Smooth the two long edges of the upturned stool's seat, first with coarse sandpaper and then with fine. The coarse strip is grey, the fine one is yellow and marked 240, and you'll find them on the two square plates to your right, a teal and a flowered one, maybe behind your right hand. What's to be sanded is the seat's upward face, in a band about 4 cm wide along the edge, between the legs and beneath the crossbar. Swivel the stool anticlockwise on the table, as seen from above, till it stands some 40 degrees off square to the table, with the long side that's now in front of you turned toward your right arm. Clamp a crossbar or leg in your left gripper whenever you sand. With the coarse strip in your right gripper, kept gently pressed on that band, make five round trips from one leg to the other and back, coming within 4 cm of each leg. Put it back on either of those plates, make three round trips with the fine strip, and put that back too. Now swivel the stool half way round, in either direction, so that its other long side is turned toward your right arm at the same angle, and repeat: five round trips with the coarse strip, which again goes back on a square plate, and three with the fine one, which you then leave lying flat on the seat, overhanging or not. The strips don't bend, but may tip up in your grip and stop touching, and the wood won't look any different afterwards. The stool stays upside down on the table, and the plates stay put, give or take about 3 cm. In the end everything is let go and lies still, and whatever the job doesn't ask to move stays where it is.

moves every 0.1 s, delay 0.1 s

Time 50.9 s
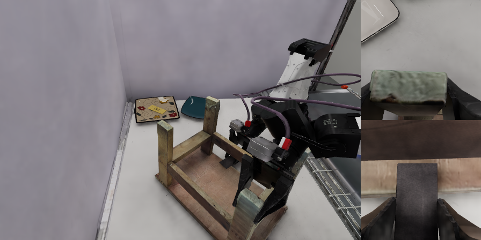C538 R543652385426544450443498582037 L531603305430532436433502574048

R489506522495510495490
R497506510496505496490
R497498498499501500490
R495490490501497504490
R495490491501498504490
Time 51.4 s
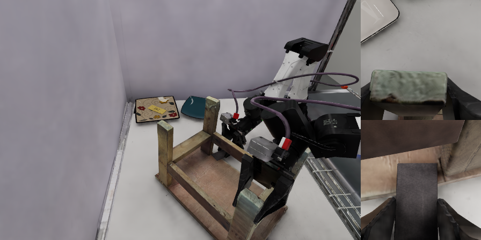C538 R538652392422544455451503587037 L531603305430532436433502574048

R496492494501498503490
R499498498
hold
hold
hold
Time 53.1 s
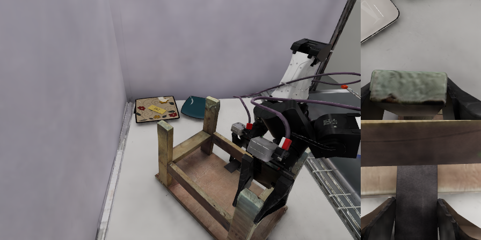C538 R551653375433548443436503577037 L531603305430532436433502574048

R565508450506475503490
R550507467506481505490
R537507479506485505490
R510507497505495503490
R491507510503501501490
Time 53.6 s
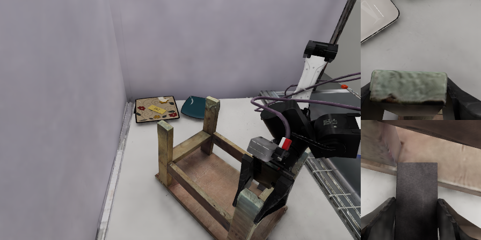C538 R571653357449548429418496557037 L531603305430532436433502574048

R471507526502509499490
R452507541502515499490
R435507561501524498490
R430507572500528497490
R438507573497528494490
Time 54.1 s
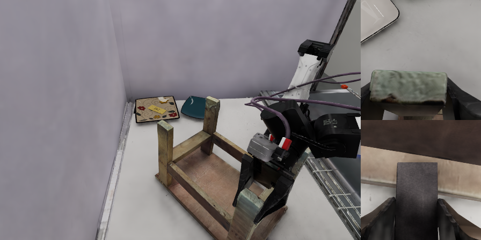C538 R557653368439548437426495568037 L531603305430532436433502574048

R446508572495528493490
R463508557494523492490
R476507543493518493490
R489506523495511495490
R496505510496506497490
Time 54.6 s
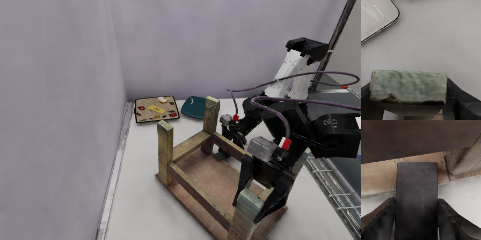C538 R538653392424548456450501587037 L531603305430532436433502574048

R495490494495500506490
R490475484495497514490
R490476485495497514490
R493481488496497511490
R495490495497499507490
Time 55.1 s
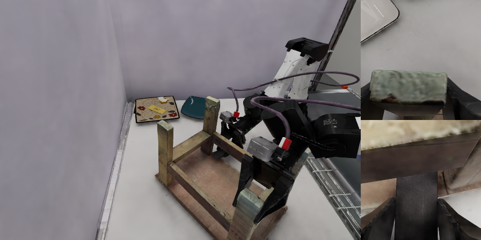C538 R536648390422541454450501586037 L531603305430532436433502574048

R496495498498500504490
R498498499499500503490
hold
hold
R500503501
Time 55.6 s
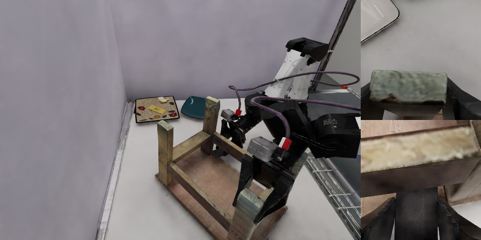C538 R535645388420536452449500586037 L531603305430532436433502574048

R501505501
R502507502
R502508502
R503508502
R502506502
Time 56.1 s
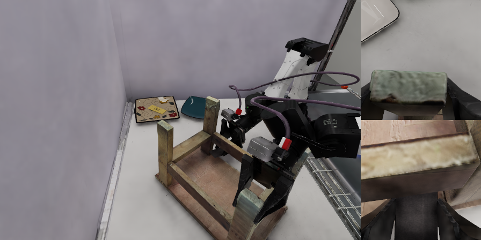C538 R535645388420535452449500586037 L531603305430532436433502574048

R502504502
R502503502
R502503502
R501502501
R501501501
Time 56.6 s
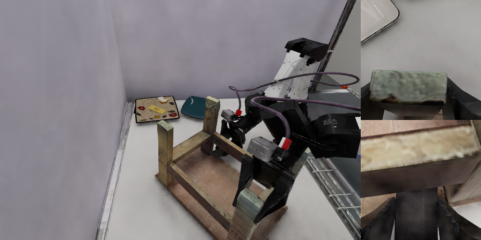C538 R535646388420536452449500586037 L531603305430532436433502574048

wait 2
R507497505
R513492509
R527482518500498499490
R536467524499496501490
R529460536499494501490
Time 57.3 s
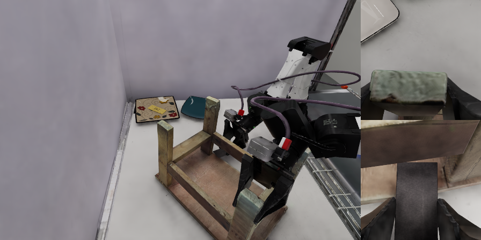C538 R541646392421538452449500586037 L531603305430532436433502574048

R518463545499492501490
R497476563502495498490
R488490572504497494490
R483498578505501491490
R478494579504504492490
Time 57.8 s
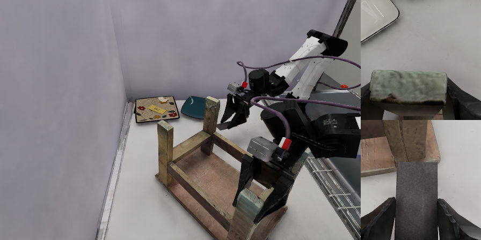C538 R541633416419536454451499587037 L531603305430532436433502574048

R475488579503509494490
R475492582502513494490
R478501583502516491490
R479505585501518490490
R480507580501517491490
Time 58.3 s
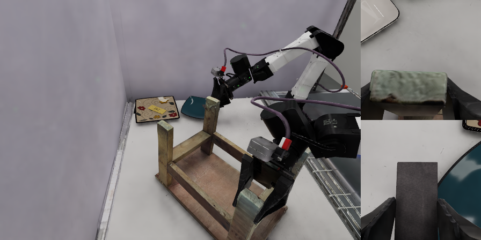C538 R532632451414545474471498596037 L531603305430532436433502574048

R480507574500516492490
R482521552500511495490
R483532533499507497490
R486538516500503499490
R485535508
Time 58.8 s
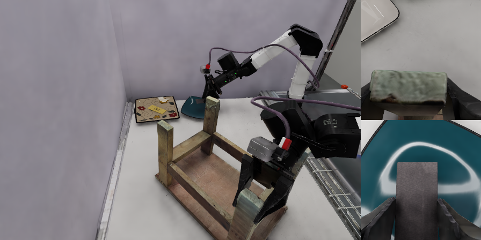C538 R526643473417555489488501599037 L531603305430532436433502574048

R487523506501501505490
R489514504501501506490
R490504504501500506490
R491498503501500505490
R493496502501500504490
